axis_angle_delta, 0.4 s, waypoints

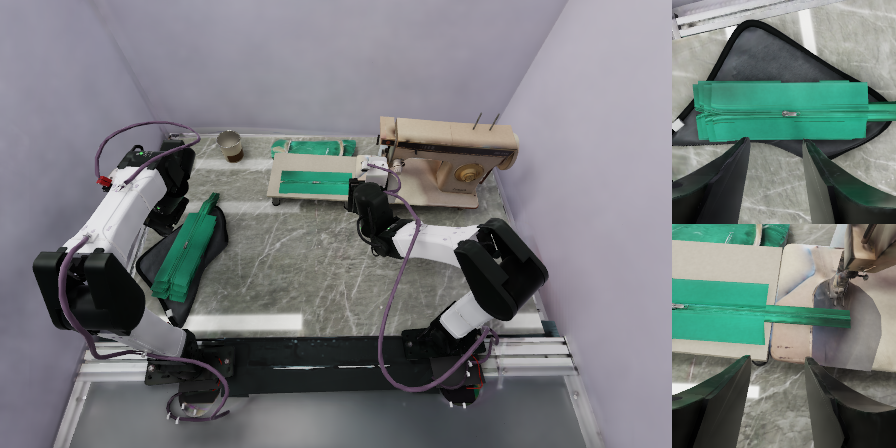R 388 -148 140, 96 -5 -29, -5 -100 1, 45. L 300 351 178, 14 62 -77, 96 -28 -5, 45. Camera -134 -8 861, 51 -7 -86, -9 -100 2

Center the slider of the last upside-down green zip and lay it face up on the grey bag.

done
